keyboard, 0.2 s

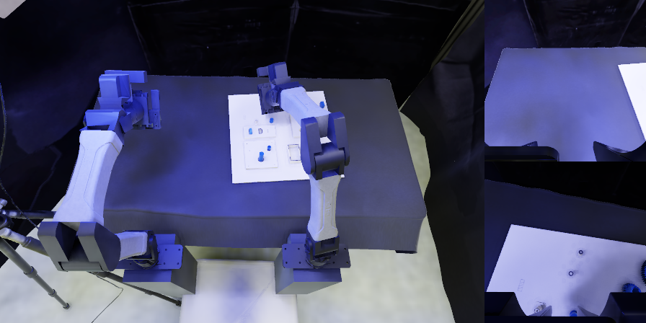R 97 860 665, -18 80 58, 97 5 24, 33. L -277 690 501, 0 67 74, 100 2 -1, 73. Camera 917, 0 88 47, 100 0 0

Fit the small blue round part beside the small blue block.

R> x1
